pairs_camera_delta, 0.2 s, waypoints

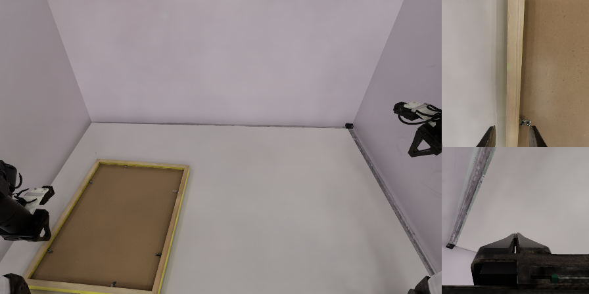R 473 12 656, -18 53 83, -87 30 -38, 0. L -463 227 690, 2 63 78, 100 3 -5, 32. Camera 688, 1 -76 -65

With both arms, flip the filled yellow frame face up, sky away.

R: position x=+0 y=+0 z=+0 | L: position x=-3 y=+11 z=-15 rotation rx=+3.0 ry=+0.7 rz=+1.5 grip=+1
